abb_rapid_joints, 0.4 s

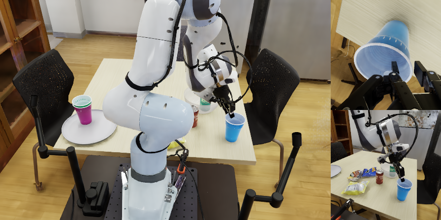R joints -14 26 -16 -131 -49 156 75, 445 -306 119, -9 -42 -90, 85 44 -28, 30. Camera -620 -103 919, 80 7 -60, 9 -100 0
MoveAbsJ [-14.3,25.7,-15.9,-130.9,-48.8,156.5,74.7], vmax, fine, tool0;
g_MoveTo 29.8;

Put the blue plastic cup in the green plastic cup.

MoveAbsJ [-14.0,28.1,-16.5,-129.4,-50.0,157.7,76.5], vmax, fine, tool0;
g_MoveTo 29.9;
